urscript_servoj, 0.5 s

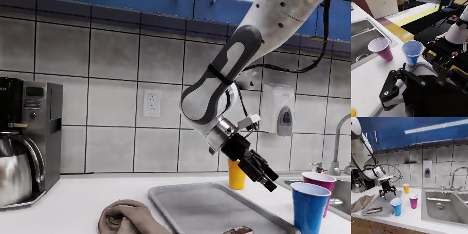R joints 13 30 3 -106 -28 88 -23, 460 -4 120, -51 -62 -60, -76 65 -3, 87. Camera -78 425 316, 96 -26 -5, -25 -97 6
servoj([0.2245, 0.5216, 0.0459, -1.8418, -0.4973, 1.5364, -0.4088])
rq_move(0)

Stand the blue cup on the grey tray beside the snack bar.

servoj([0.2512, 0.6129, 0.0446, -1.7661, -0.5582, 1.4947, -0.4544])
